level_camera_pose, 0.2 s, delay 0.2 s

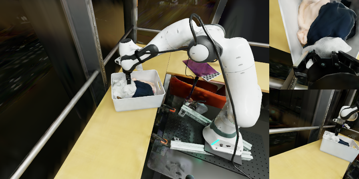R -47 749 790, 2 100 -1, 14 -1 -99, 55. Camera 907, 0 72 69, 100 0 0
R488687448502600499514499401055

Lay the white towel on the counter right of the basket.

R489692447500600500513500401055
